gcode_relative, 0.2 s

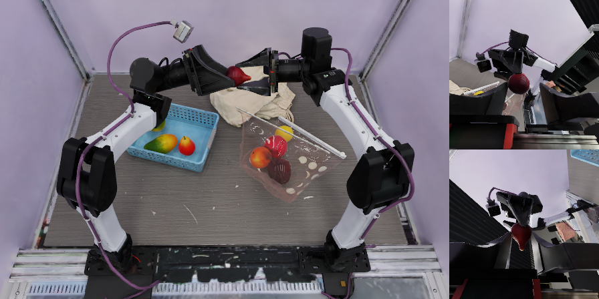R 360 -33 398, 9 99 -11, -50 -5 -86, 47. L 344 -5 408, 5 -96 27, -82 12 56, 77. Camera -181 16 943, 52 -1 -86, -1 -100 0

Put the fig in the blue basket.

T1 G91 G1 X0.0 Y0.0 Z0.0 A0.0 B0.0 C0.0 S26.6
T2 G91 G1 X0.0 Y0.0 Z0.0 A0.4 B-0.2 C0.0 S77.4
